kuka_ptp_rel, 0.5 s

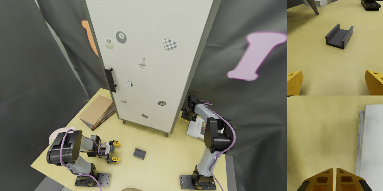R joints -1 109 79 -47 -1 24, 400 -316 76, 23 1 -97, -42 -90 -11, 0. L joints 9 93 15 -16 72 97, 155 175 40, 12 -95 -30, -99 -11 -4, 79. Camera -111 -5 889, 68 2 -73, 2 -100 -1

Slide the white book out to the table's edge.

L: PTP_REL {A1 1.89, A2 3.11, A3 1.05, A4 -2.22, A5 0.54, A6 3.10}
L: GRIP(80.2)
